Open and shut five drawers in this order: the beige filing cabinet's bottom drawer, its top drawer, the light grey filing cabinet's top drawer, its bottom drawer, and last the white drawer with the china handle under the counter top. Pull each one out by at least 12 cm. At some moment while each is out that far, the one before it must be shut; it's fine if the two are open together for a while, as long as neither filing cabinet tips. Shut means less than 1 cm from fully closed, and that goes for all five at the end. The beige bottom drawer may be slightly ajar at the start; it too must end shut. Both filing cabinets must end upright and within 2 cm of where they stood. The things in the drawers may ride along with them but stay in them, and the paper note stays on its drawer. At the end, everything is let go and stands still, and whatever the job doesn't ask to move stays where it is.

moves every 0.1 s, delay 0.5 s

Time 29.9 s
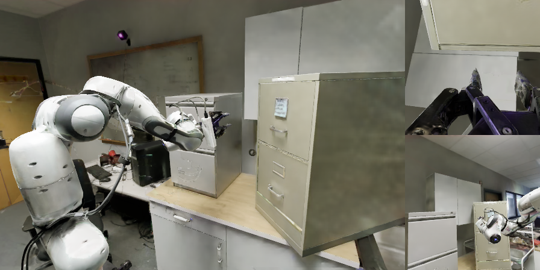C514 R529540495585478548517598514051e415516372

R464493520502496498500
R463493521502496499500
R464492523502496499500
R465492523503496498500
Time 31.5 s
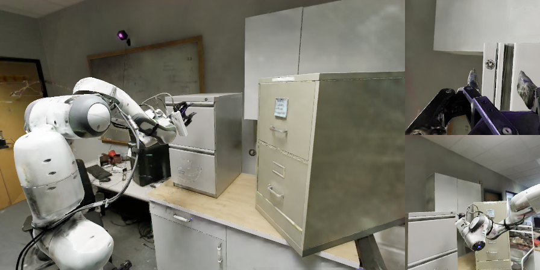C514 R484528527568463564521593531056e412516377

R499493542499499497500
R506495539
R510496535
R510497532
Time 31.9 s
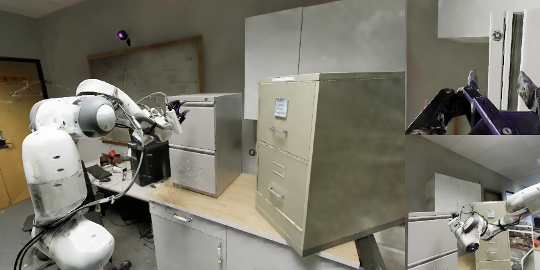C514 R474525537563460567520591536056e413518382

R508498528498500499500
R505499522
R504499518497500499500
R504499516497500499500
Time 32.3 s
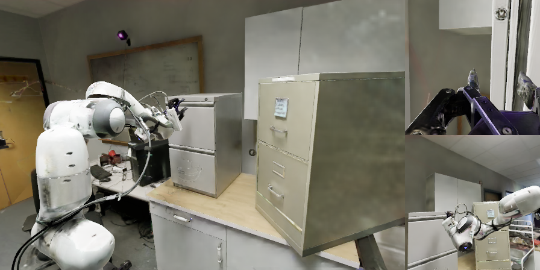C514 R474523546561458567521590537056e416520390

R504499516497500499500
R505499516496500499500
R506500517496500499500
R505500515496500500500
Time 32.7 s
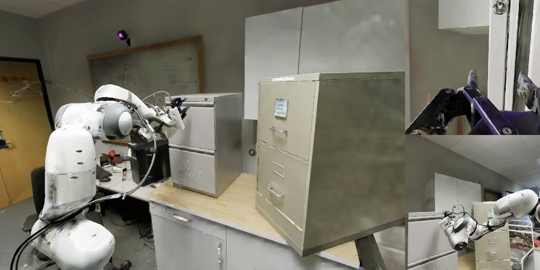C514 R476523551561457567521590538056e419523395

R504500512496501500500
R503500509496501500500
R503500508496501500500
R502501507496500500500
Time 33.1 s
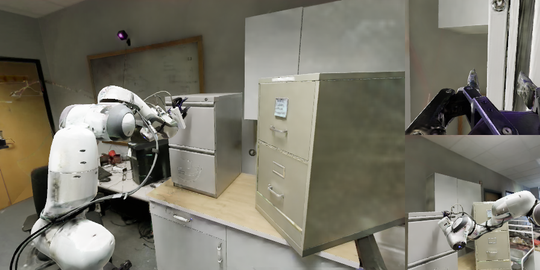C514 R477522554560457567522590539056e420524397

R502501506496500500500
R502501504
R503501502
R503501501
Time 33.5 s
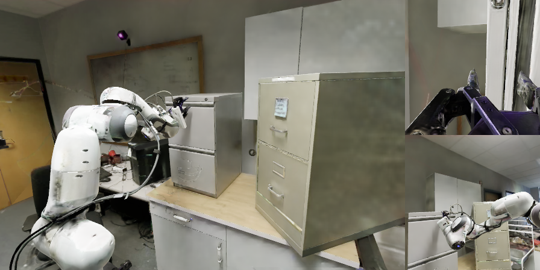C514 R478522555560457567522590538056e420525398

R503501500
R502501499
hold
hold
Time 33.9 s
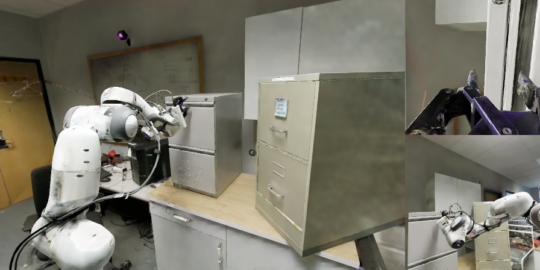C514 R477522557560458568523591536056e421525399

hold
hold
hold
hold
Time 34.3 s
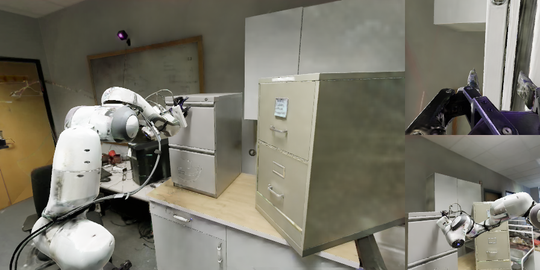C514 R478522557560459568522591535056e421525399

R502500503
R504499506
R504499506
R505499508
R505499510
R505499511
R506499512
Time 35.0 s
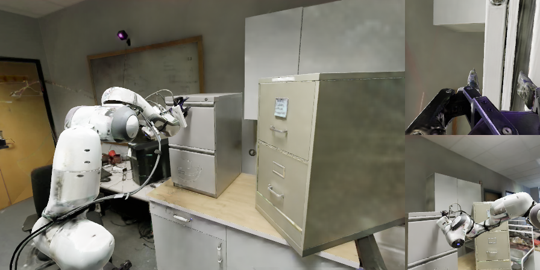C514 R478522557561459568522591535056e421525400

R506499512
R505499510
R503499507
R501499505
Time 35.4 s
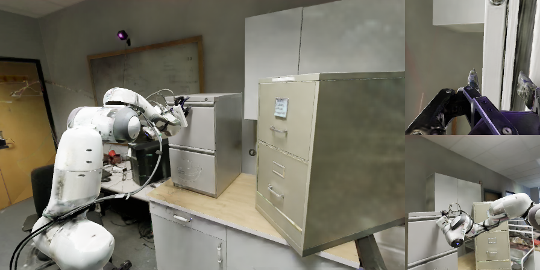C514 R480522559561459568522591535056e422526401

R500499504
R499499503
R499499503
R499500503
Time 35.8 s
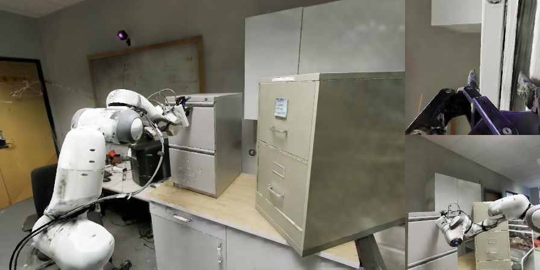C514 R481522561561459568522591535056e423528403

R499500502
R499500502
R499500501
R498501501
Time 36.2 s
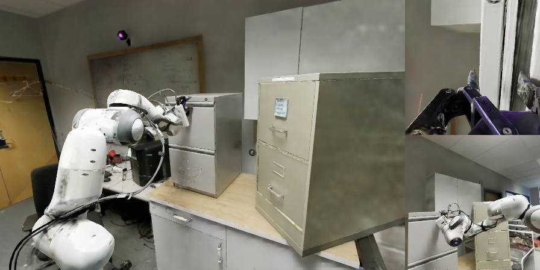C514 R481522561561459568522591535056e424528403

R498501501
R498501501
R498501501
R498501501
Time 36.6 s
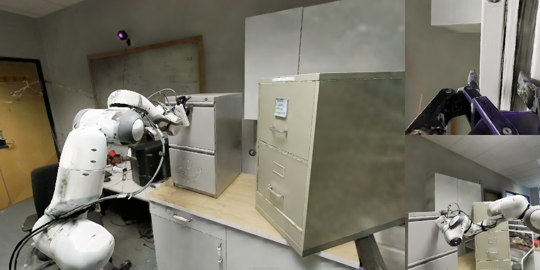C514 R482521562561459568522591535056e424528404

hold
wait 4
R502496501
R503491503
R503487504
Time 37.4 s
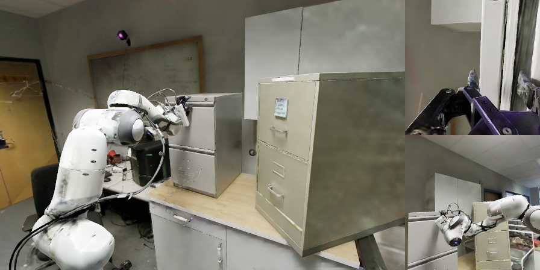C514 R481521562560459568522591535056e424529404

R504483504
R502481500
R501481496
R498481491
R495479485
R489478475
R482476464
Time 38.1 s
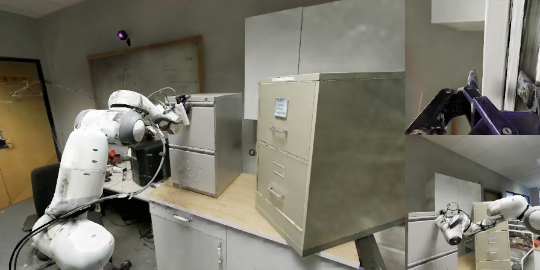C514 R481519563560459569522591535056e424529405

R475476452
R469476442
R465476435503502500500
R463476431504502499500
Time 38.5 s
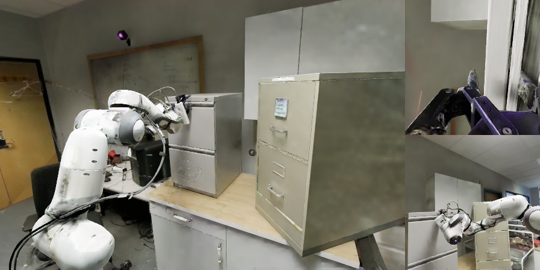C514 R481519563560460569522591534056e423528403

R469475441505502499500
R469475440506502499500
R468475439506502499500
R466475436506502499500
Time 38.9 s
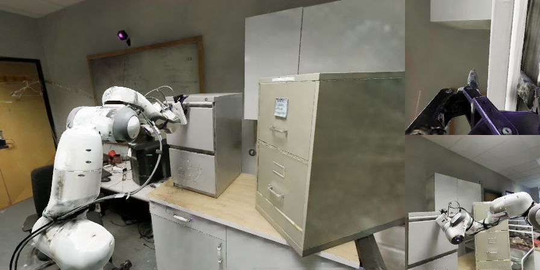C514 R476519557560462570521592532056e420524398

R464475432506502499500
R465475434506502498500
R467475437507502498500
R476479452507502498500
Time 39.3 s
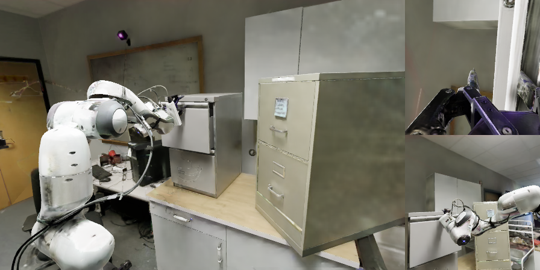C514 R470519547560463571521593531056e415519387

R485483466507502498500
R492487477507502498500
R496490484507502499500
R498493488506502499500
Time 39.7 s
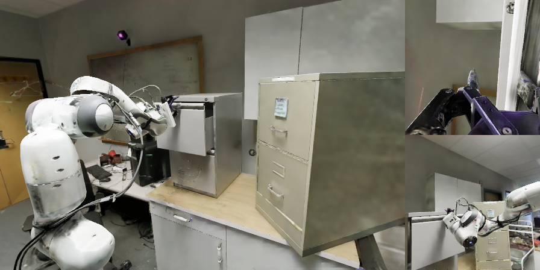C514 R464519536560464571520593530056e410517378

R499495490505502499500
R500497491505501499500
R500500491504501499500
R500503492504501499500
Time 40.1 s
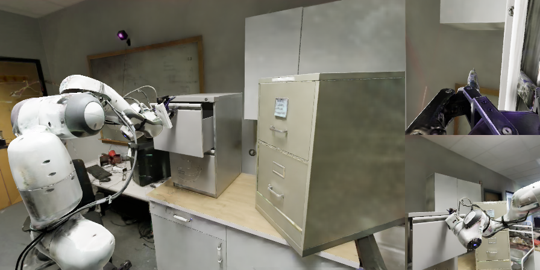C514 R461519533560462570521592532056e408516374

R500506492504501499500
R500505492503501499500
R500503491503501499500
R499501491503501499500
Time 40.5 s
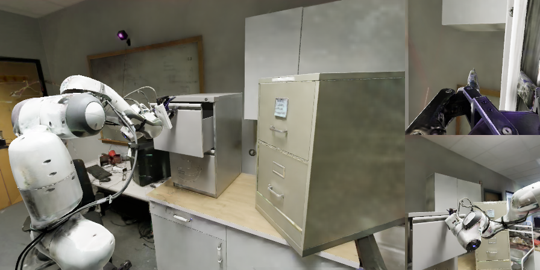C514 R462519533560461570521592533056e408516374

R500500490503501500500
R500500490503501500500
R500500490503501500500
R499500491
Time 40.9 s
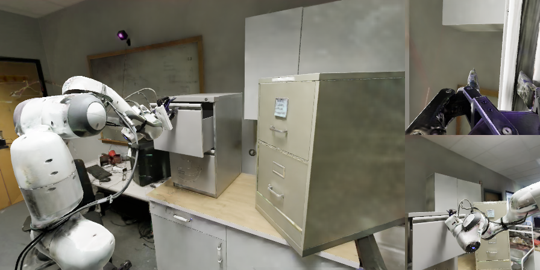C514 R462521533560461569522592533056e408516375

R499499492
R499499494
R500498495
R500498496
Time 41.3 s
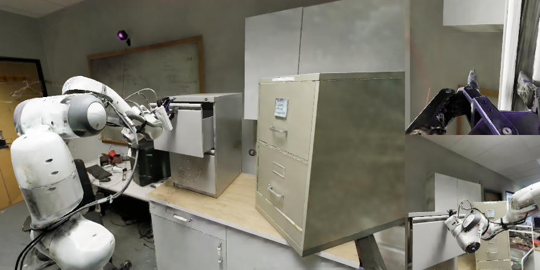C514 R462521533561460569522591534056e408516375

R501499498
hold
hold
R502501501
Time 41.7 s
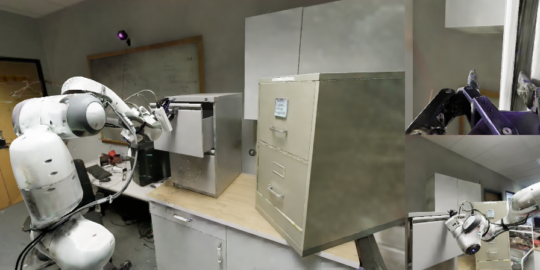C514 R461521531561459568522591536056e408516374

R502500501
R502500501
hold
hold
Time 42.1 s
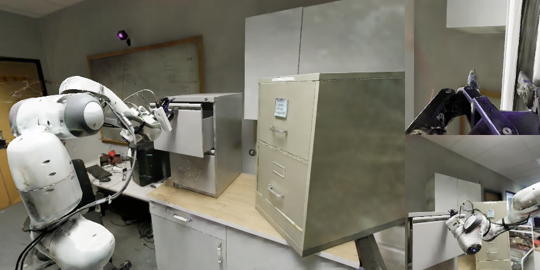C514 R461521530561458568522591536056e407516374

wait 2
R499500502
R503500508
R507500514
R513499524
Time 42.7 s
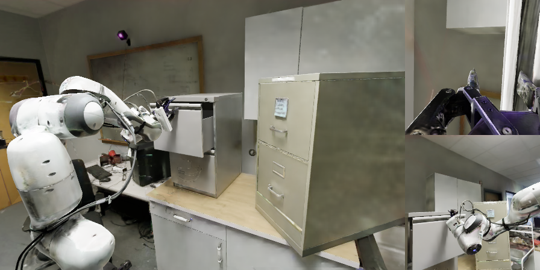C514 R462521530561458568522591536056e408516374

R518498533
R523499543
R527499550
R531499556
R532499558
R526499548
R523499545
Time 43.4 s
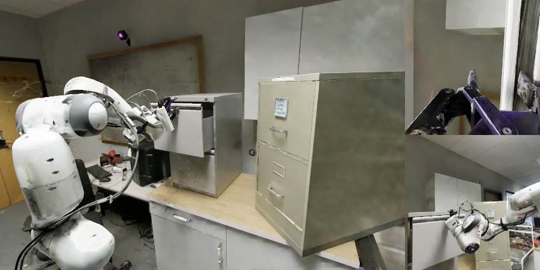C514 R465521534561458567522591536056e410517378

R521499540
R519499537
R517499535498500498500
R515499532498500498500
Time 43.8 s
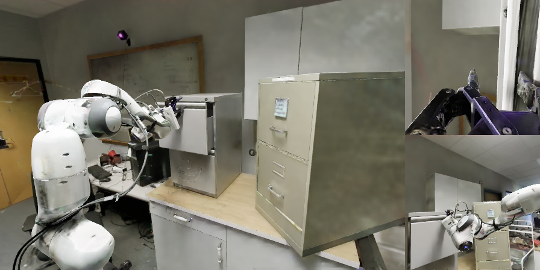C514 R472521545561458567521590537056e415519388

R513499528498500498500
R511499524497500498500
R509499522497499498500
R509499521497499498500
